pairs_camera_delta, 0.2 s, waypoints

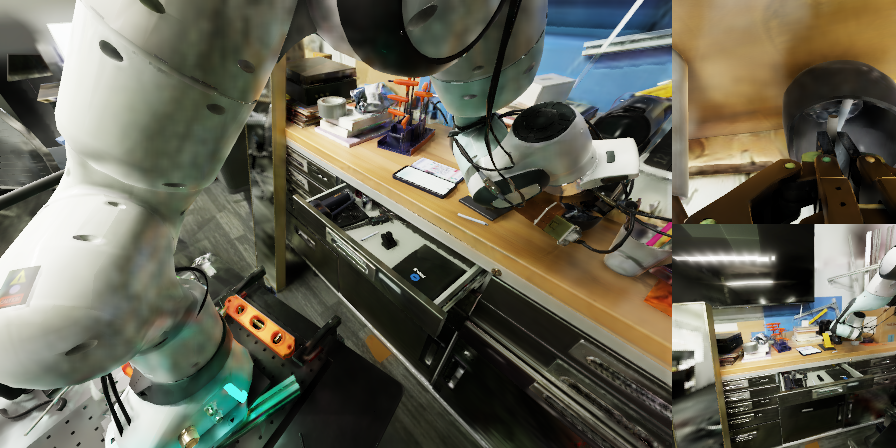R 533 -38 595, 72 32 62, -34 -61 71, 5. Camera 429, -3 -76 -65

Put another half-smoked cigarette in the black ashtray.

position x=+4 y=-5 z=+3 rotation rx=-0.4 ry=+0.1 rz=-1.9 grip=-5
